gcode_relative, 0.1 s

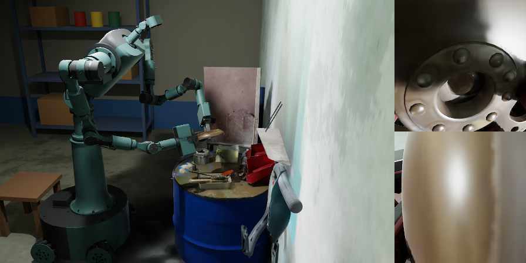R 426 -11 261, 79 62 2, 28 -33 -90, 34. L 453 14 266, 25 -60 -76, 19 -74 64, 56. Camera 580 -1714 910, -10 93 -34, 99 10 0

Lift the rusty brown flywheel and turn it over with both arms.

T1 G91 G1 X-3.4 Y0.2 Z8.2 A-3.2 B-2.6 C-0.7 S0.0
T2 G91 G1 X-3.4 Y0.2 Z7.6 A-3.2 B-2.5 C-0.4 S15.2
